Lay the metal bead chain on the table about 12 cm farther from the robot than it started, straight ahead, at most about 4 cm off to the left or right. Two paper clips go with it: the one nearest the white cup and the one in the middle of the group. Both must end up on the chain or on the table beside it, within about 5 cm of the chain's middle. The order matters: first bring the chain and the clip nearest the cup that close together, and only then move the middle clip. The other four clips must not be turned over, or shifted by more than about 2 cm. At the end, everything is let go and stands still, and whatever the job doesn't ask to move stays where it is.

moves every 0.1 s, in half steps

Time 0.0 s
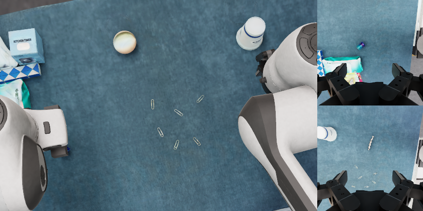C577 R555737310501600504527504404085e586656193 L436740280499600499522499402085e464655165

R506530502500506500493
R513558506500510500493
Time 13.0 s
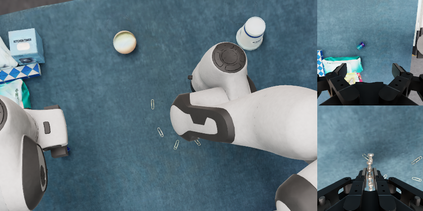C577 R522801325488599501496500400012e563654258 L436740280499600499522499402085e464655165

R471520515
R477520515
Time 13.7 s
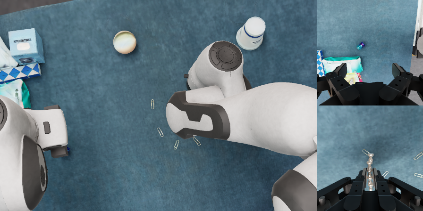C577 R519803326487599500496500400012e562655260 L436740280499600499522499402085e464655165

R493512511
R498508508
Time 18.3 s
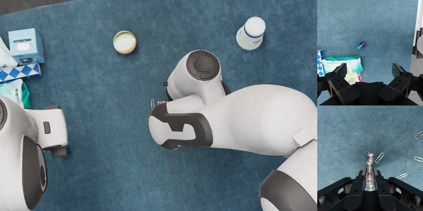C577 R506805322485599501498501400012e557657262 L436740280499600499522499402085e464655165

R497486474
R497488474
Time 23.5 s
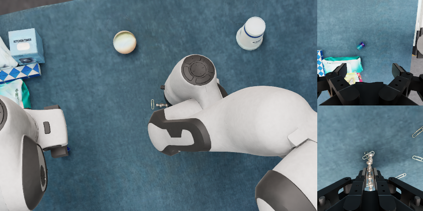C577 R507805321487599502496501400012e557657262 L436740280499600499522499402085e464655165

R588448526498498493490
R595458524498498493490
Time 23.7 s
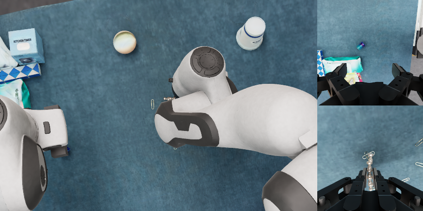C577 R512803325488599502496501400012e559656261 L436740280499600499522499402085e464655165

R601468523498498493490
R603476524498500493490
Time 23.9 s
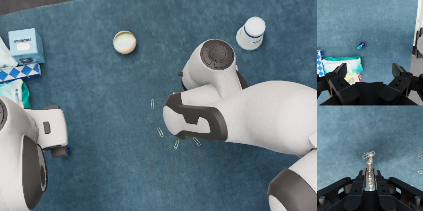C577 R519802328490599502496502400012e561655261 L436740280499600499522499402085e464655165

R604480522496500493490
R602480521496500493490
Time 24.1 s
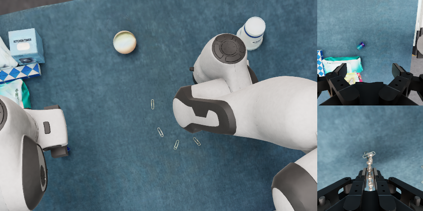C577 R526802331492600502496502400012e563655261 L436740280499600499522499402085e464655165

R572478509497498495490
R569478512497498495490
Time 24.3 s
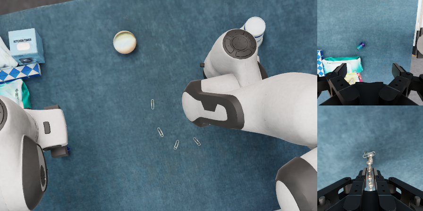C577 R531802333493600502496502400012e564655262 L436740280499600499522499402085e464655165

R570478517
R581480524495500495490
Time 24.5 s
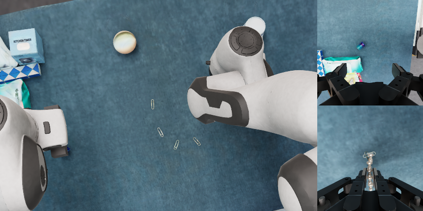C577 R537802336494600502496502400012e565655262 L436740280499600499522499402085e464655165

R566480518
R570488519
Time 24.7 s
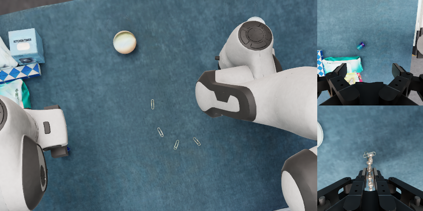C577 R543802338496600502496502400012e567655263 L436740280499600499522499402085e464655165

R569496521497498495490
R571504521495498495490
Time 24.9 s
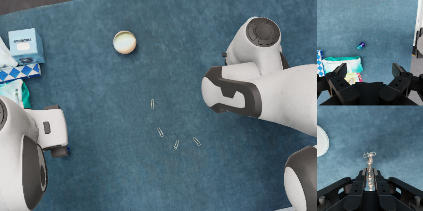C577 R547801340497600502496502400012e568655263 L436740280499600499522499402085e464655165

R556506515495500497490
R548510515495500497490
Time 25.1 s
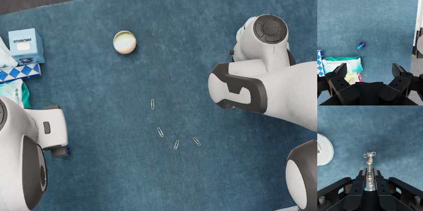C577 R552802342498600502496502400012e568656265 L436740280499600499522499402085e464655165

R540512513495500497490
R536510512495498495490
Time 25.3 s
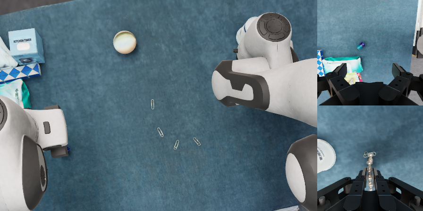C577 R555803343499600502496502400012e569656266 L436740280499600499522499402085e464655165

R531508508
R520510503
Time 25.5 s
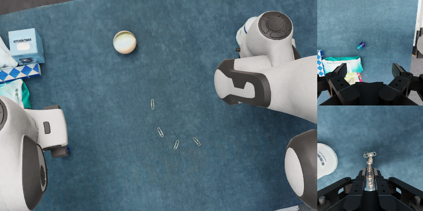C577 R557805344500600502497502400012e569657268 L436740280499600499522499402085e464655165

R511512499
R505508497
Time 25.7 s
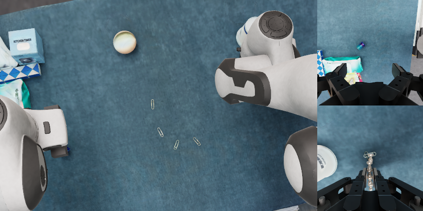C577 R557806344501600501497501400012e569658269 L436740280499600499522499402085e464655165

R505508497
R502508499
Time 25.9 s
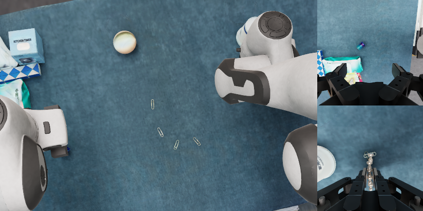C577 R558807344501600500497500400012e568658270 L436740280499600499522499402085e464655165

R502506499
R502506501
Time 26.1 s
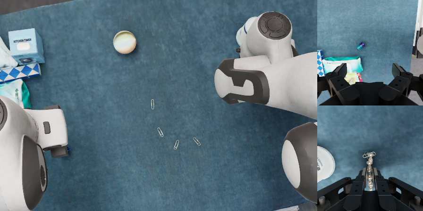C577 R558808344501600500497500400012e568659270 L436740280499600499522499402085e464655165

R502506501
R502504501
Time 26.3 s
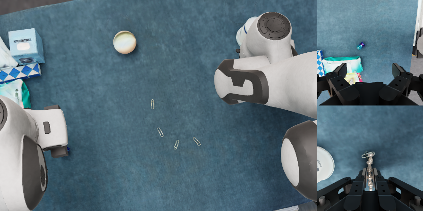C577 R558808344501600500497500400012e568659271 L436740280499600499522499402085e464655165

R502502501
R502502499
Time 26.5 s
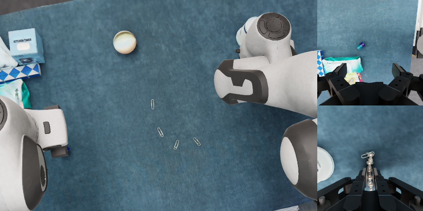C577 R558809344501600500497500400012e568659271 L436740280499600499522499402085e464655165

hold
hold
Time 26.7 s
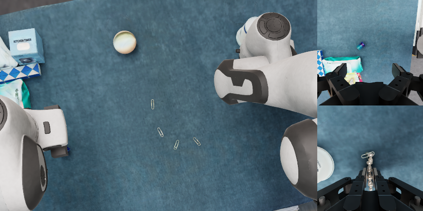C577 R558809344501600500497500400012e568659271 L436740280499600499522499402085e464655165

hold
hold
hold
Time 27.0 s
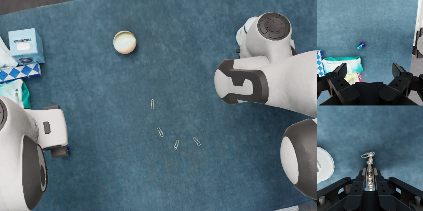C577 R558809344501600500497500400012e568659271 L436740280499600499522499402085e464655165

hold
hold
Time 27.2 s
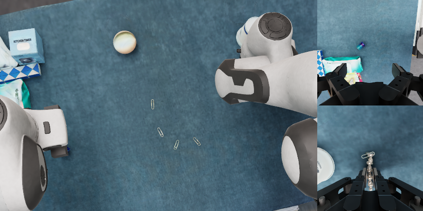C577 R558809344501600500497500400012e569659272 L436740280499600499522499402085e464655165

hold
hold
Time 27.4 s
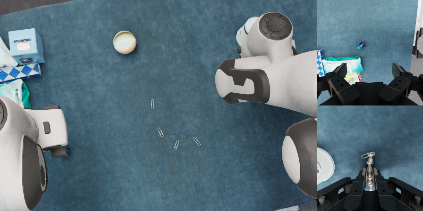C577 R558809344501600500497500400012e569659272 L436740280499600499522499402085e464655165

hold
hold
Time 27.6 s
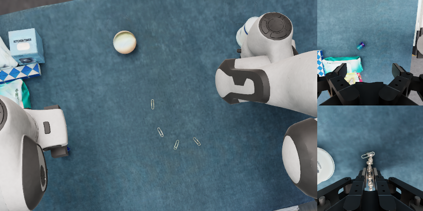C577 R558809344501600500497500400012e569659272 L436740280499600499522499402085e464655165

R499496498500502500525
R499494498500502500525
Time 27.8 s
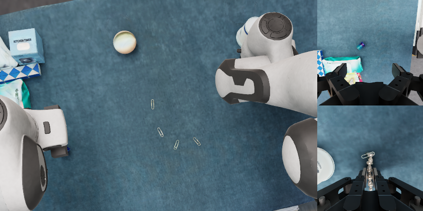C577 R558809344501600500497500400017e569659272 L436740280499600499522499402085e464655165

R499490498500502500525
R499486498500502500514
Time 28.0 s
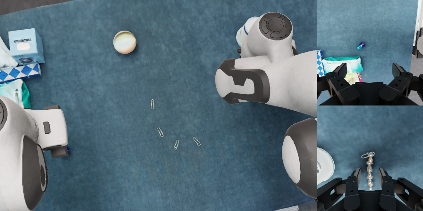C577 R558809344501600500497500400035e569659272 L436740280499600499522499402085e464655165

R499470498
R499454498
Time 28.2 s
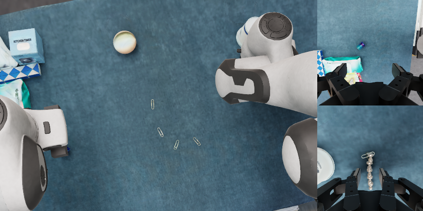C577 R558809345501600501497501400036e569659271 L436740280499600499522499402085e464655165

R499422498
R499390496
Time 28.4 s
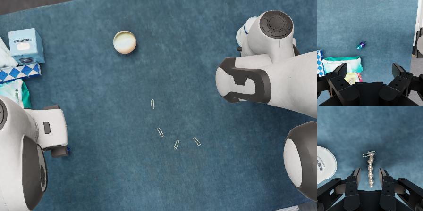C577 R558806345500600501497501400036e569658269 L436740280499600499522499402085e464655165

R500378494
R500374492
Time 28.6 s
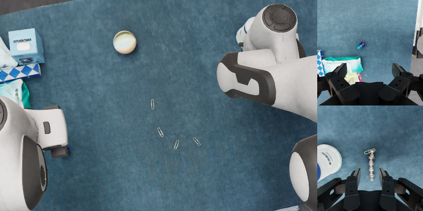C577 R557798346500600501497501400036e570655264 L436740280499600499522499402085e464655165

R503406490
R504442486
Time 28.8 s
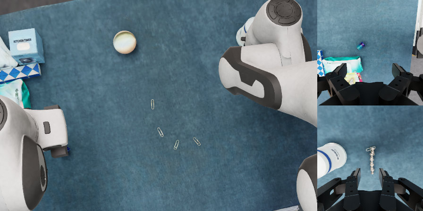C577 R557791346499600501497501400036e571653259 L436740280499600499522499402085e464655165

R506472485
R507490483
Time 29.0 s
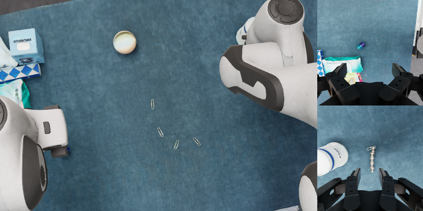C577 R557790346499600502497502400036e572652257 L436740280499600499522499402085e464655165

R507494483
R506492487
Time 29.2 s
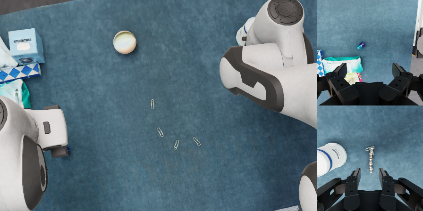C577 R557790345500600501497501400036e572652257 L436740280499600499522499402085e464655165

R505490491
R502488492
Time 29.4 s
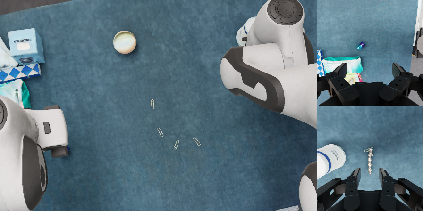C577 R558790345500600500497500400036e572652257 L436740280499600499522499402085e464655165

R499488496
R497490495
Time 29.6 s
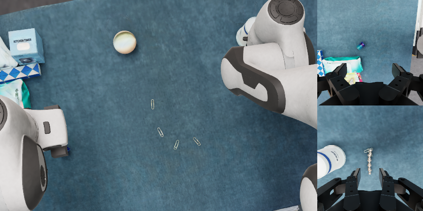C577 R558789344501600500496500400036e572652256 L436740280499600499522499402085e464655165

R497494497
hold
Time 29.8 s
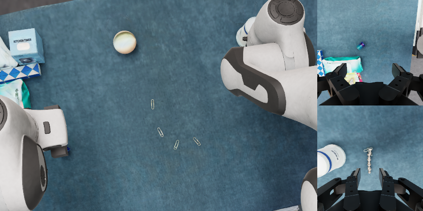C577 R558789344501600500496500400036e572652255 L436740280499600499522499402085e464655165

hold
hold
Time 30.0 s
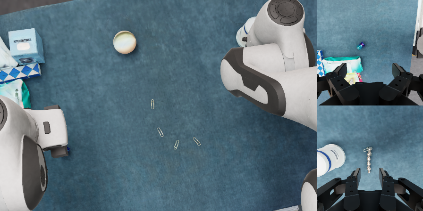C577 R558789344501600500496500400036e572651255 L436740280499600499522499402085e464655165

hold
hold
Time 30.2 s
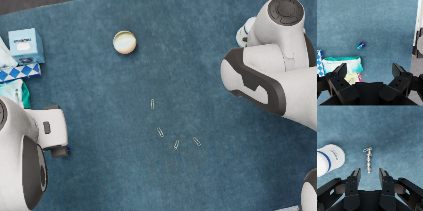C577 R558789344501600500496500400036e572651255 L436740280499600499522499402085e464655165

hold
hold
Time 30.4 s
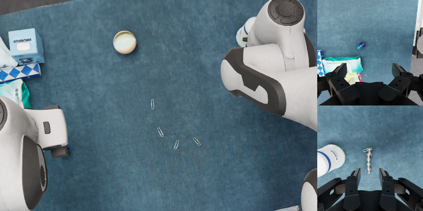C577 R558789344501600500496500400036e572651255 L436740280499600499522499402085e464655165

hold
hold
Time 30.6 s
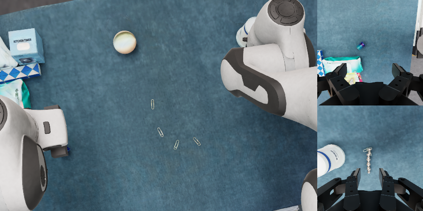C577 R558789344501600500496500400036e572651255 L436740280499600499522499402085e464655165

hold
hold
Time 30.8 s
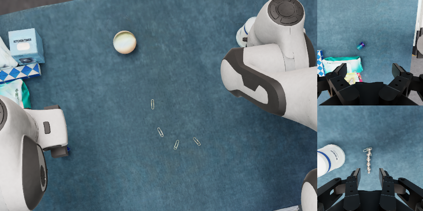C577 R558789344501600500496500400036e572651255 L436740280499600499522499402085e464655165

hold
hold
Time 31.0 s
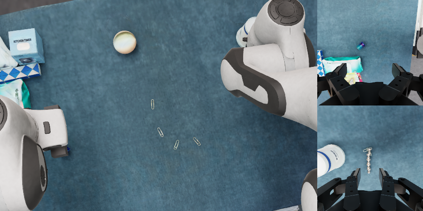C577 R558789344501600500496500400036e572651255 L436740280499600499522499402085e464655165

hold
hold
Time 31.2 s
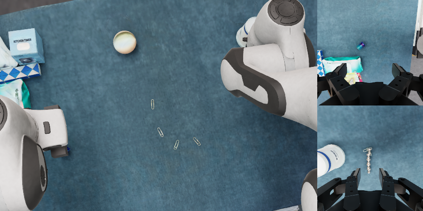C577 R558789344501600500496500400036e572651255 L436740280499600499522499402085e464655165

done
